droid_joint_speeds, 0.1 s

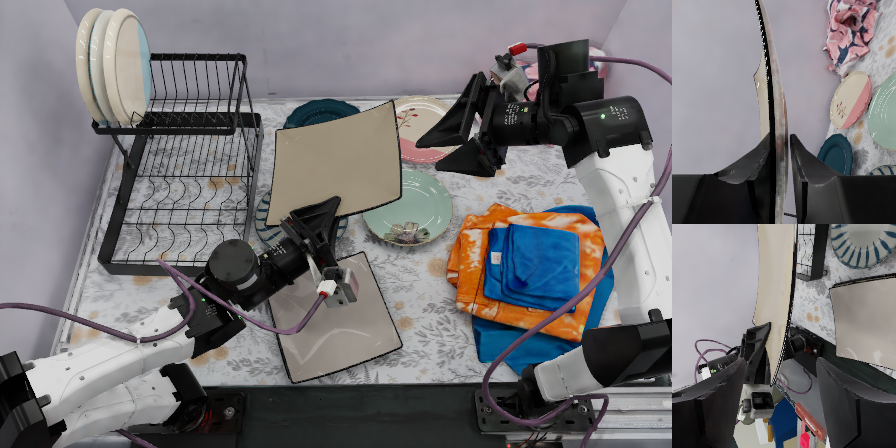R joints 10 84 102 -61 -46 43, 288 -109 382, 37 79 -49, 0 -53 -85, 56. L joints -53 54 32 28 2 66, 237 32 312, 58 -81 9, -27 -30 -92, 11. Camera -185 18 964, 52 2 -86, 0 -100 -2

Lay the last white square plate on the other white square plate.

[0.19, 0.13, -0.10, 0.19, 0.10, 0.25, 0.38, 0.00, 0.00, 0.00, 0.00, 0.00, 0.01, 1.00]
